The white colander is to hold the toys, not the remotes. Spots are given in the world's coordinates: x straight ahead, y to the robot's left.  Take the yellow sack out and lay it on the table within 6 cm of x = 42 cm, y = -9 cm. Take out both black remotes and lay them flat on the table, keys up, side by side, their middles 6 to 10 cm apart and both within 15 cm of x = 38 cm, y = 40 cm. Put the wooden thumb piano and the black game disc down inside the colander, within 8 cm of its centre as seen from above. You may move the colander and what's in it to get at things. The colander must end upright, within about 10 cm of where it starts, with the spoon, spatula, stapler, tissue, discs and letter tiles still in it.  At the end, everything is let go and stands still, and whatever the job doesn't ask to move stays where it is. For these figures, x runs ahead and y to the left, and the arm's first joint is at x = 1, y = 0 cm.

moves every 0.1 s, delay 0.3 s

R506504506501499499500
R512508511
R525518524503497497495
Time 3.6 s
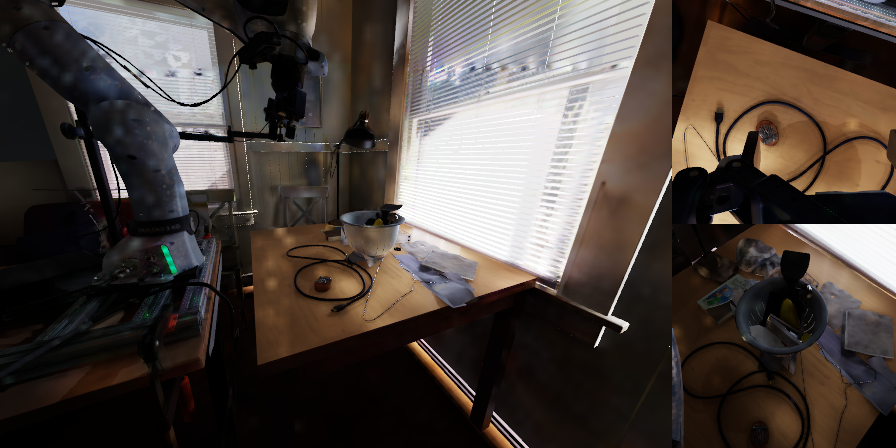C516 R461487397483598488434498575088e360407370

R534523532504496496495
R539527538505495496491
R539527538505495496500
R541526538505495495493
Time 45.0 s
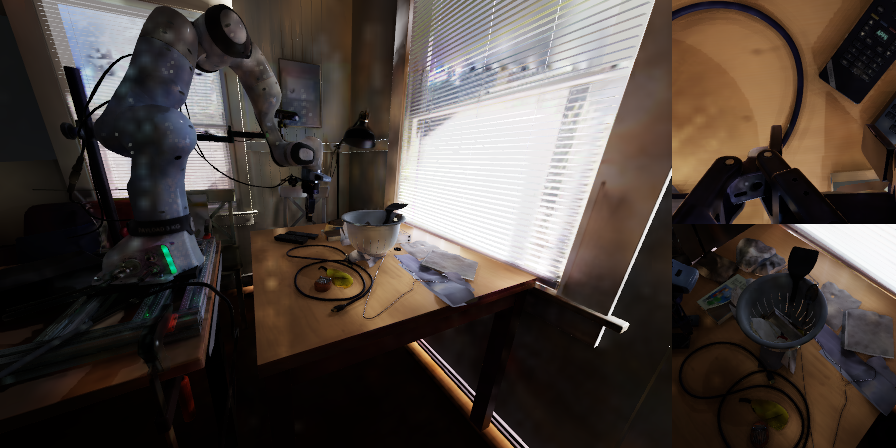C516 R467563490494599489471509595059e412419430

R518479485497473490492
R520479484497473491492
R520480483496473491494
R519480484496473491500
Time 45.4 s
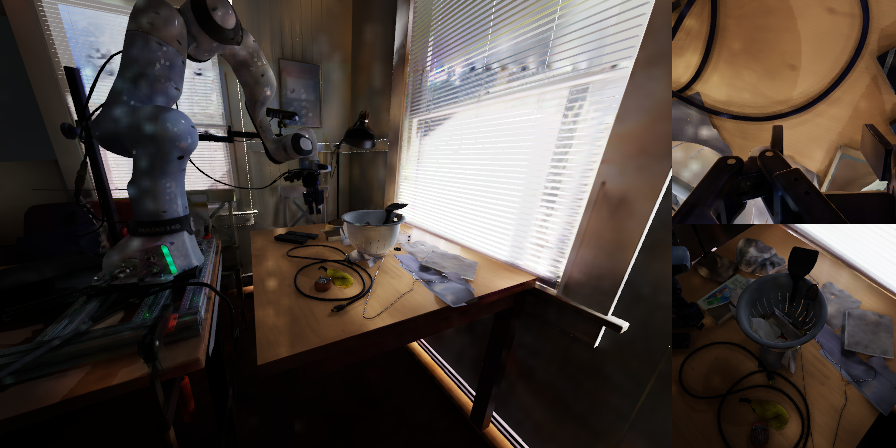C516 R476553483516597484435523572056e408413423

R519483487497473490500
R519487486497473491500
R521497487497476492500
R523503489498479493500
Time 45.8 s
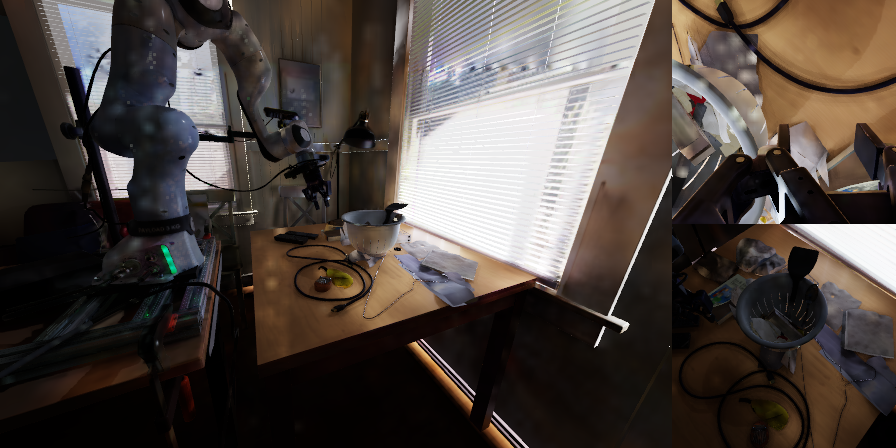C516 R484545477533594487417535544050e407410417

R526514492498481494500
R526522493498483495500
R521520496499487496500
R516514499500491496500
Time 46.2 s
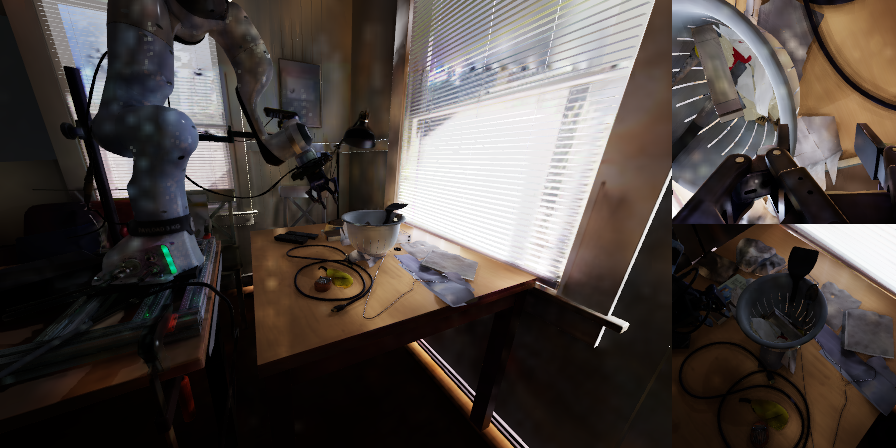C516 R493544472546589496412546512050e408409414

R509507500500494497500
R506506500500496498500
R502503501
hold
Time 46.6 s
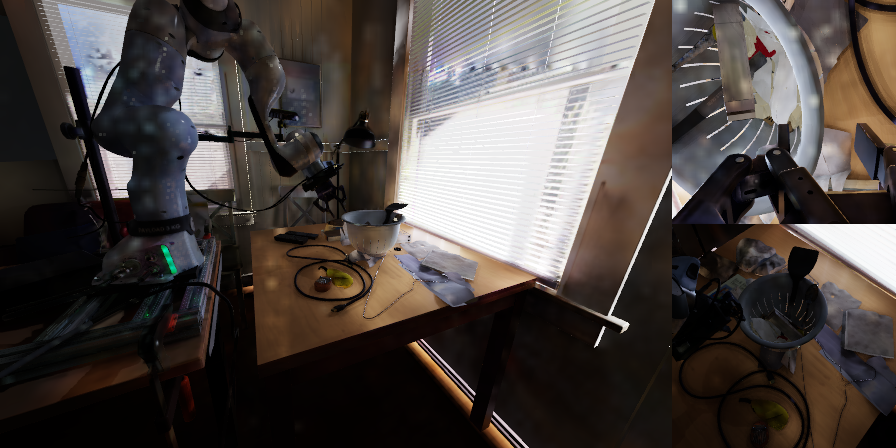C516 R502552470551586503414552495050e413414421

hold
hold
hold
hold
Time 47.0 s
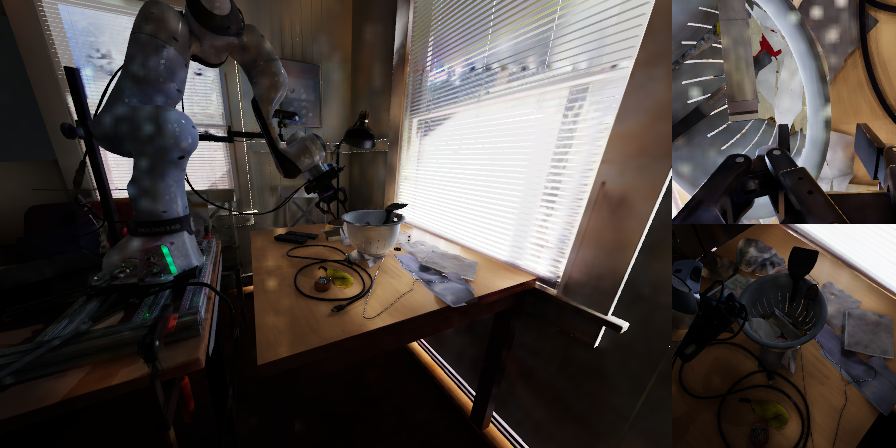C516 R503553470552585504415552493050e414415424

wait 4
R507506500
R514511501
R517519502
R515521503
R511518503
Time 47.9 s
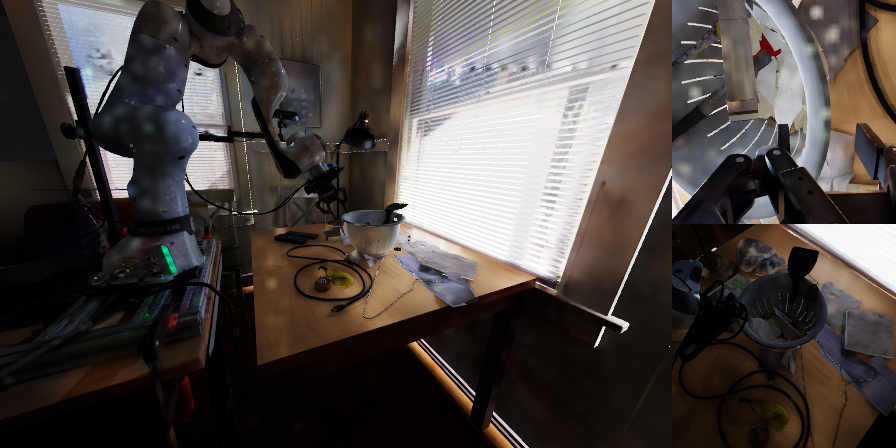C516 R504553470552585504415552493050e414416425

R510513502
R507509501
R504508500
R503504501500500500460
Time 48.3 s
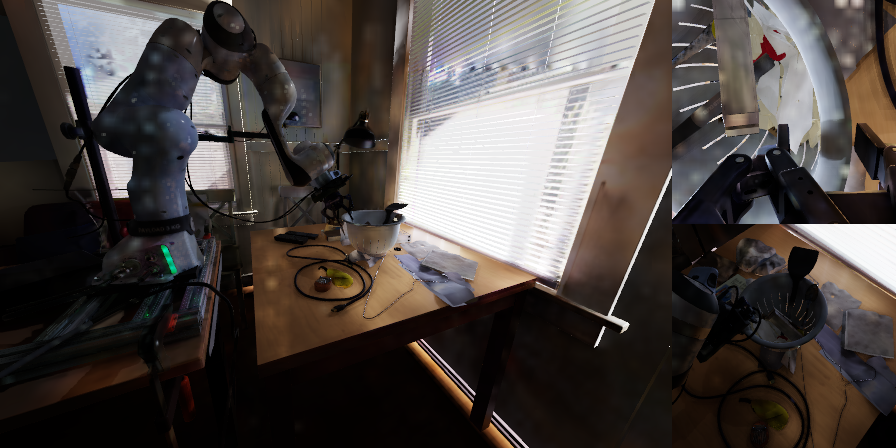C516 R509561470552585504415552493050e418423432

R502502501500500500460
R501501501500500500460
R500501500500500500463
R500501500500500500472
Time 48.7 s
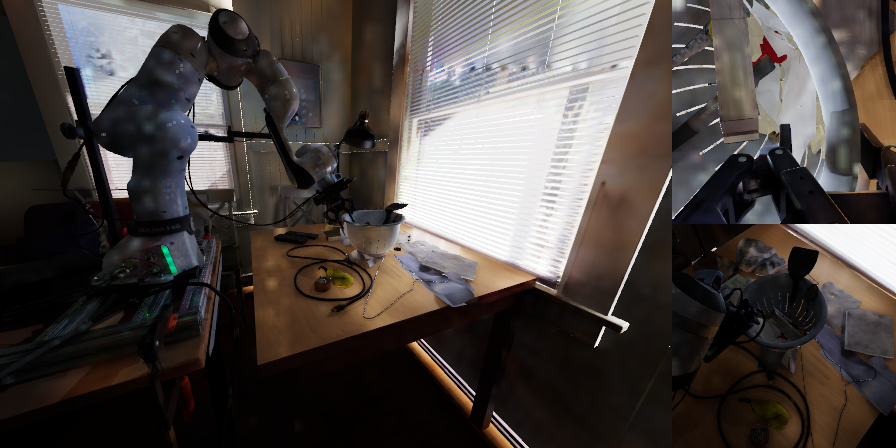C516 R510563470552585504415552493043e420425434

R502500500500500500482
R502500500500500500484
R501500500500500500484
R500500500500500500484
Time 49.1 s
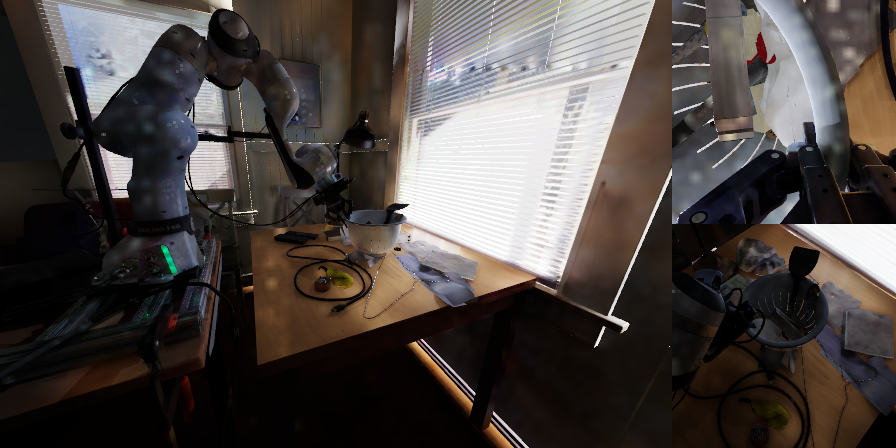C516 R510563471552586504415552493015e420425434

R499495500
R499489500
R499485500
R501482500
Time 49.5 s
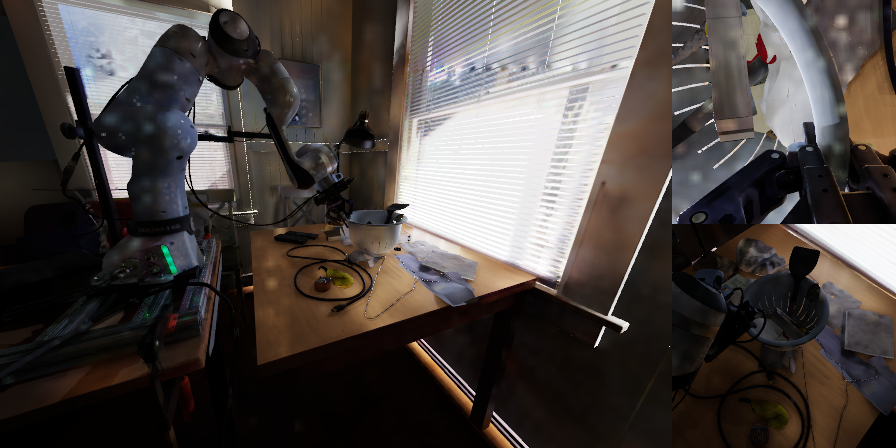C516 R511563470552585504415552493015e420425433

R496486500
R487491500
R481494500
R484492500
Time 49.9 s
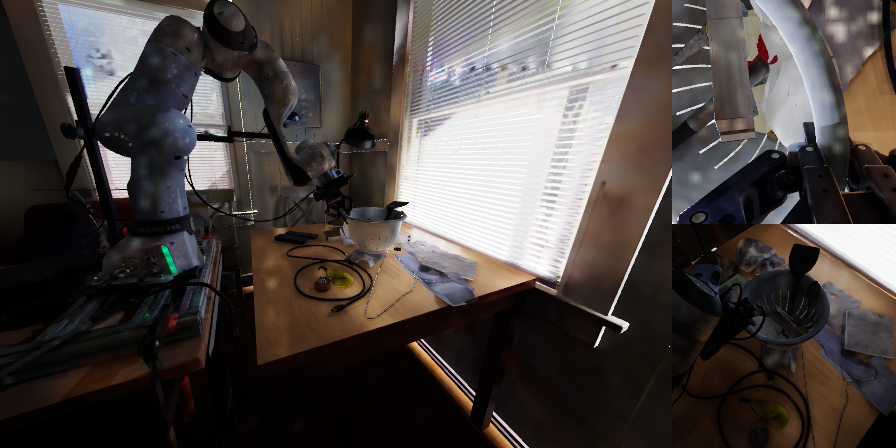C516 R510559470551586504415552493015e419422429

R486493499
R485496498
R484498499
R486497501
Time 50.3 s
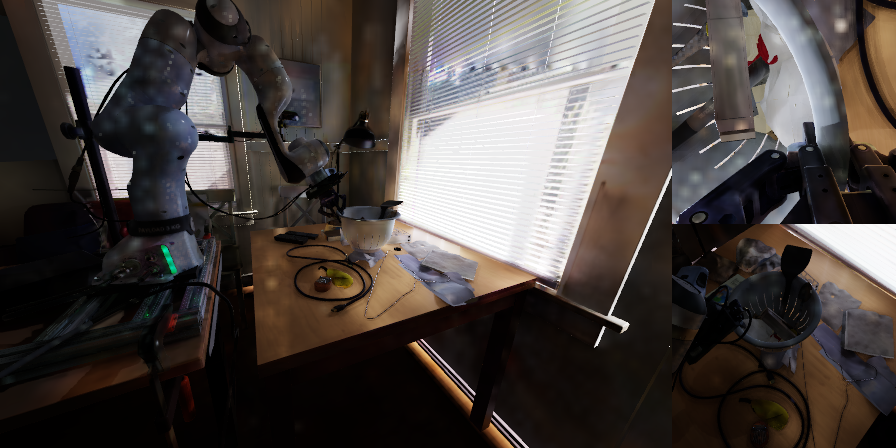C516 R503558470551586504414551493015e416419428

R493496501
R499500500
R503503500
R503505501
